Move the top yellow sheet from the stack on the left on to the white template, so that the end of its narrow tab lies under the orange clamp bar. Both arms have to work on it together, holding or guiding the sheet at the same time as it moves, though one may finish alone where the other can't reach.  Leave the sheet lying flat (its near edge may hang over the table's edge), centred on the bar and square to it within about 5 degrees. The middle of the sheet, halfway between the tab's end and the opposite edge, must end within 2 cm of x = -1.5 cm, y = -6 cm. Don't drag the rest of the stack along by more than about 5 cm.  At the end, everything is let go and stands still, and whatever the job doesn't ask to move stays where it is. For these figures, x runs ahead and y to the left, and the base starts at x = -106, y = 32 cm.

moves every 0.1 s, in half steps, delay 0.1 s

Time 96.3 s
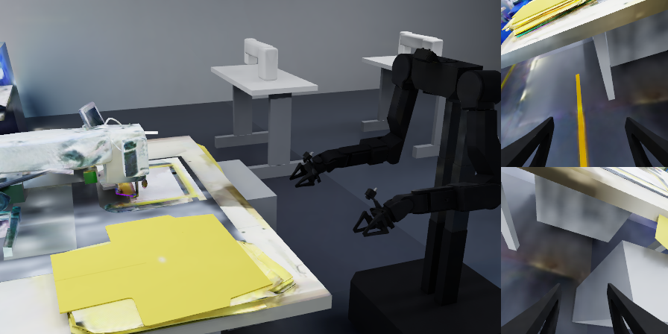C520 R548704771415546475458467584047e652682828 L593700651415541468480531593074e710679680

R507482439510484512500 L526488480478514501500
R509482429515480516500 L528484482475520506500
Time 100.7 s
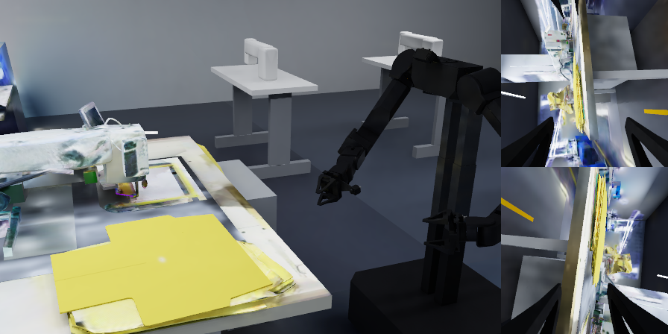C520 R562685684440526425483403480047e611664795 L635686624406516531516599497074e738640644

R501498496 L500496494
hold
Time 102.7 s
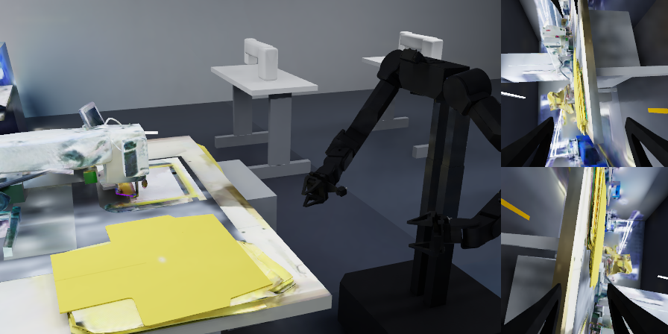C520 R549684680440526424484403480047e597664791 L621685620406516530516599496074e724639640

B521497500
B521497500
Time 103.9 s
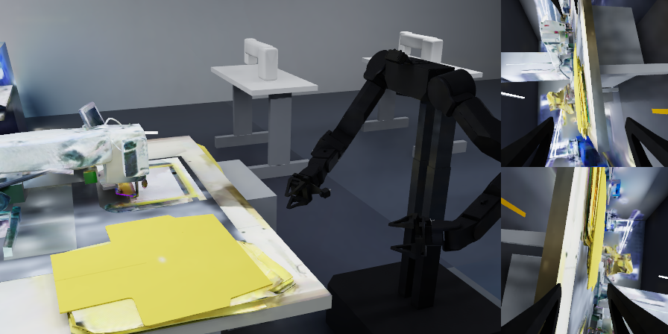C520 R535684676440526424484403480047e582664788 L607685616406516530516599496074e709639636

B521496500
B521496500
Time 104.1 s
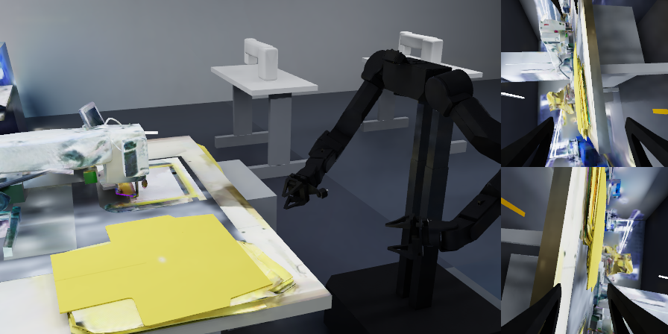C520 R533684676440526424484403480047e581664787 L605685616406516530516599496074e707639636

B521496500
B521497500
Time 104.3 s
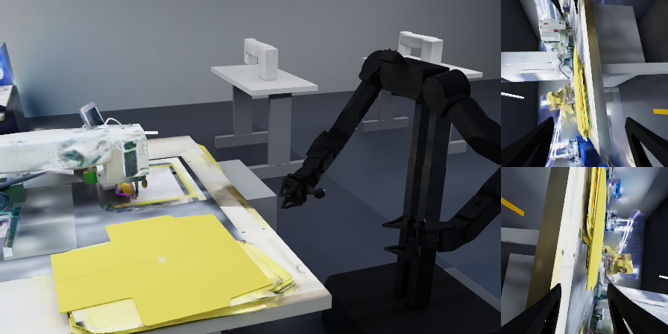C520 R530684675440526424484403480047e578664786 L602685615406516530516599496074e705639635

B521497500
B521497500
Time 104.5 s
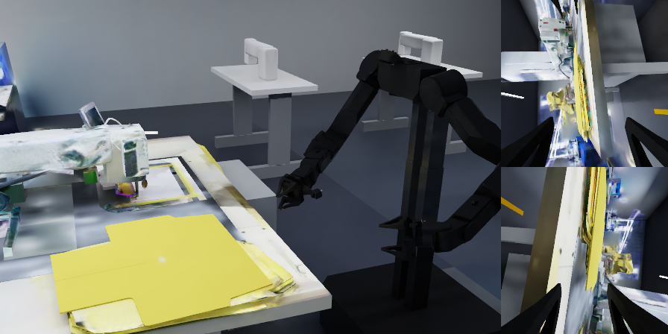C520 R527684675440526424484403480047e575664786 L599685614406516530516599496074e702639635

B521497500
B521496500
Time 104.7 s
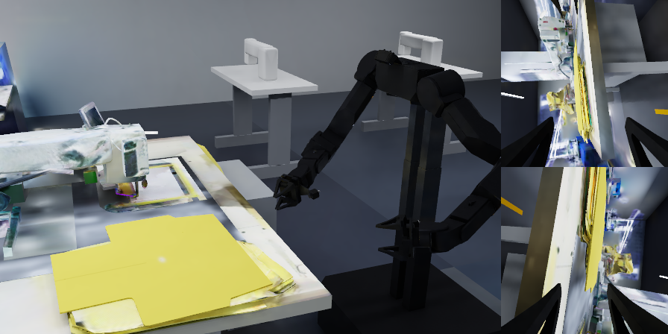C520 R525684674440526424484403480047e573664785 L597685614406516530516599496074e700639634

B521496500
B521496500
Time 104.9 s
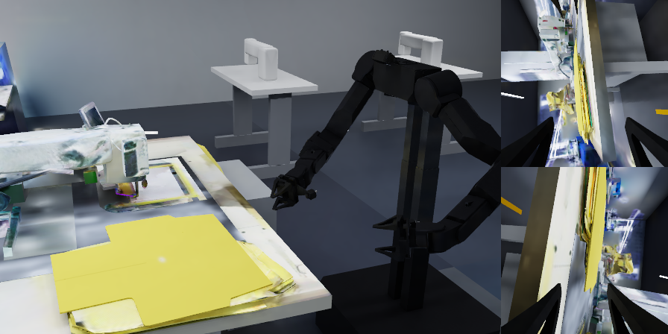C520 R522684673440526424484403480047e570664785 L594685613406516530516599496074e697639633

B520497500
B520497500
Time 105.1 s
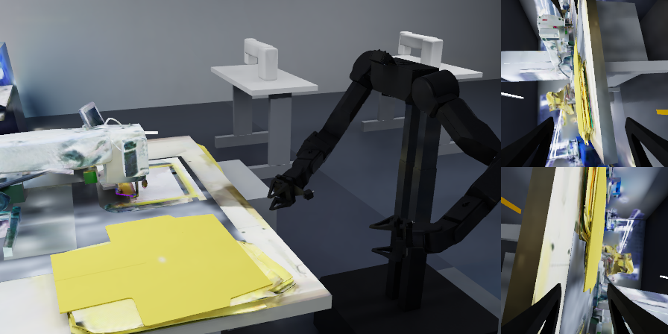C520 R520684673440526424484403480047e568664784 L592685613406516530516599496074e695639633

B520497500
B521497500
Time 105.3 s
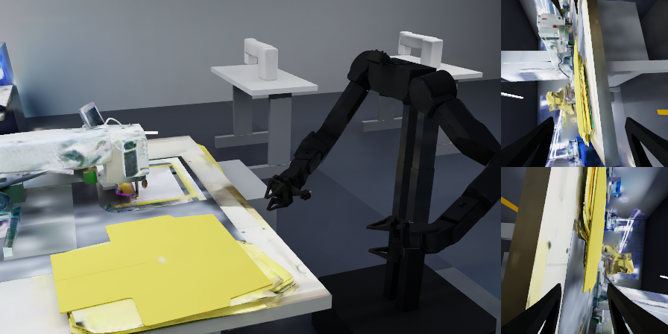C520 R517684672440526424484403480047e565664783 L590685612406516530516599496074e692639632

B521497500
B521497500
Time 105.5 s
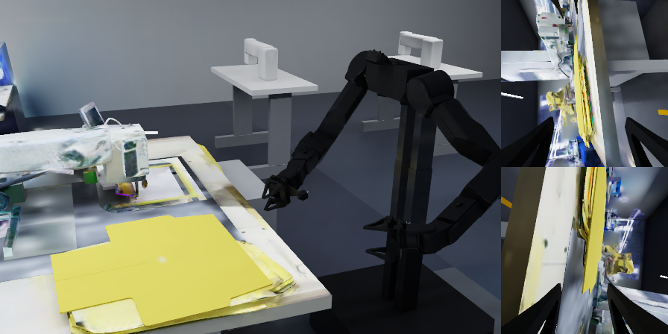C520 R515684672440526424484403480047e563664783 L587685611406516530516599496074e690639632

B521496500
B521496500
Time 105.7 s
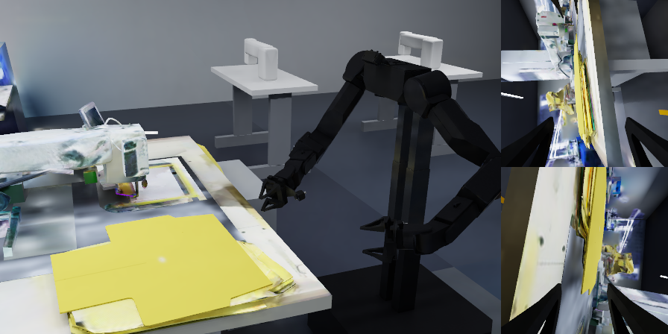C520 R513684671440526424484403480047e561664782 L585685611406516530516599496074e687639631

B521496500
B521497500
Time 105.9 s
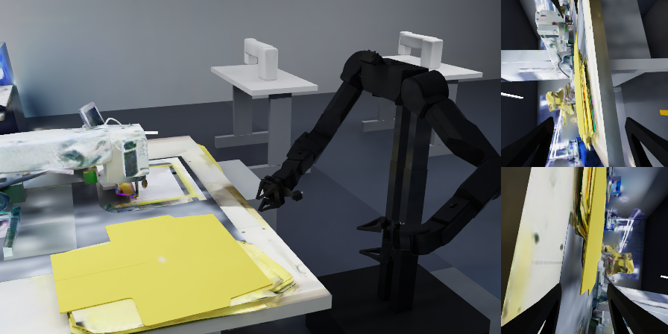C520 R510684671440526424484403480047e558664782 L582685610406516530516599496074e685639630

B521497500
B521497500
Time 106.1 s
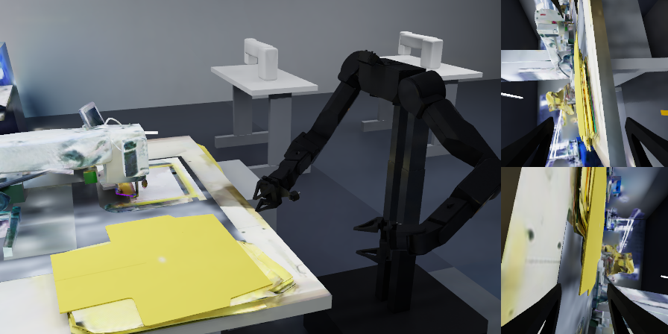C520 R508684670440526424484403480047e556664781 L580685610406516530516599496074e682639630

B521497500
B521496499
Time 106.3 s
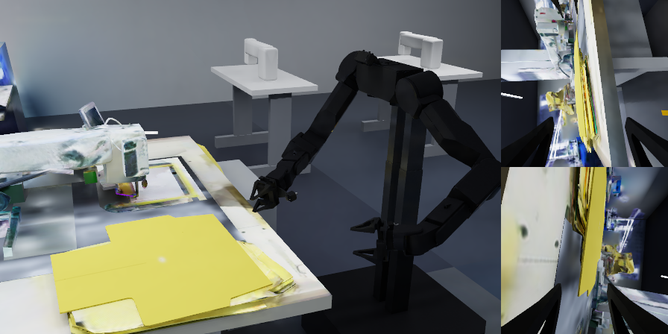C520 R505684669440526424484403480047e553664780 L577685609406516530516599496074e680639629

B521496500
B521496500
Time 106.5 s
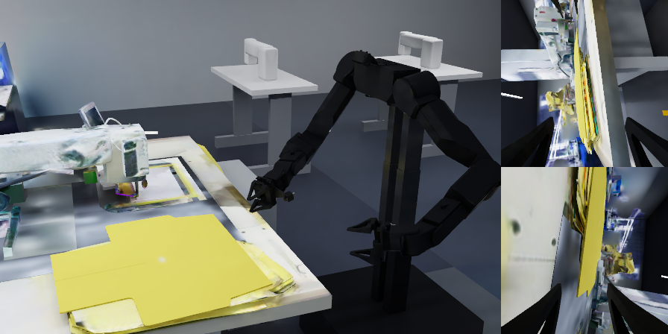C520 R503684669440526424484403480047e551664780 L575685608406516530516599496074e677639629

B521497500
B521497500
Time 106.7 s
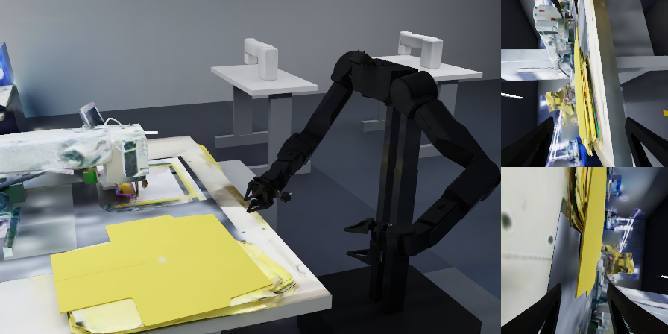C520 R500684668440526424484403480047e548664779 L572685608406516530516599496074e675639628

B520497500
B520497500
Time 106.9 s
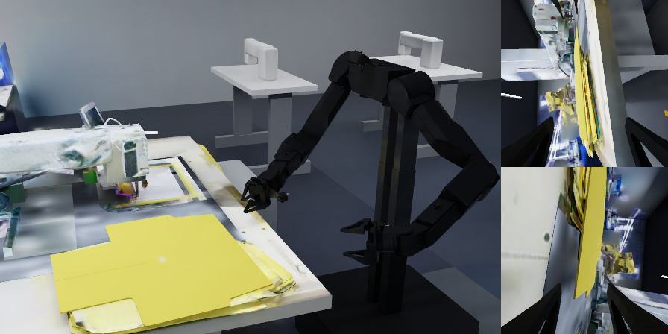C520 R498684668440526424484403480047e546664779 L570685607406516530516599496074e673639627

B520497500
B521497500
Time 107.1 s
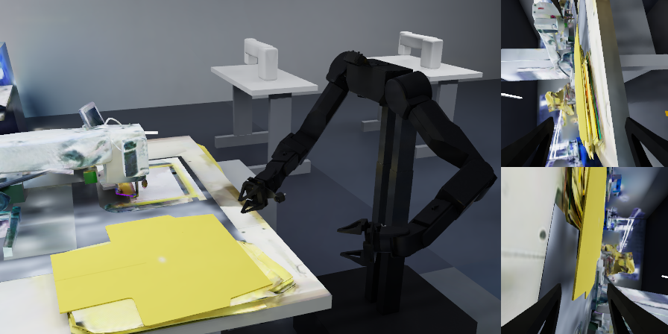C520 R495684667440526424484403480047e543664778 L568685607406516530516599496074e670639627

B521496500
B516497500
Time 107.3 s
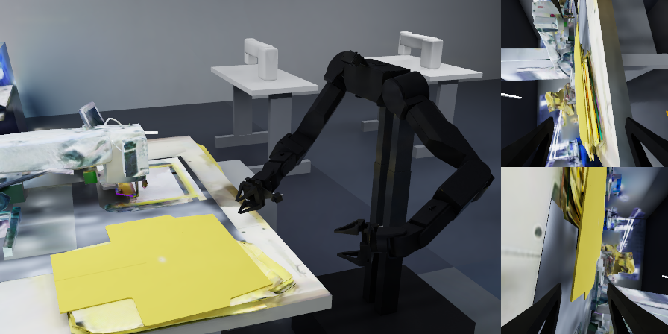C520 R494684666440526424484403480047e542664778 L566685606406516530516599496074e668639626

B511497500
B506498500
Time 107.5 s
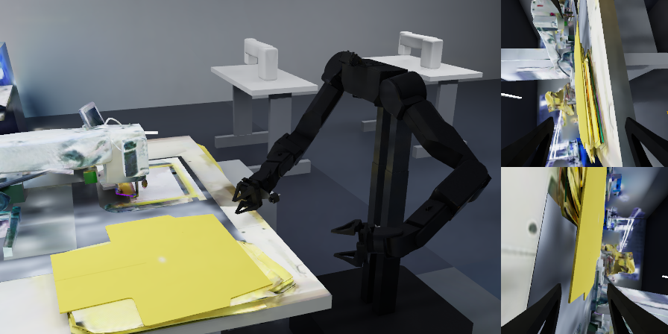C520 R491684666440526424484403480047e539664777 L563685605406516530516599496074e666639626

hold
hold
